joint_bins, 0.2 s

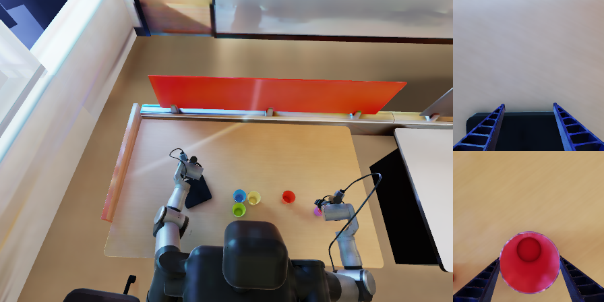R joints -2 -50 -5 -102 -37 77 -46, 336 -496 104, 33 -24 -91, -59 -81 0, 76. L joints -49 23 -16 -51 17 70 47, 535 284 56, 35 18 -92, 45 -89 0, 64. Camera 48 41 1337, 45 2 -89, 4 -100 0

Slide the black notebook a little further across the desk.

128 128 128 128 128 128 128 87 128 128 128 128 128 128 128 159
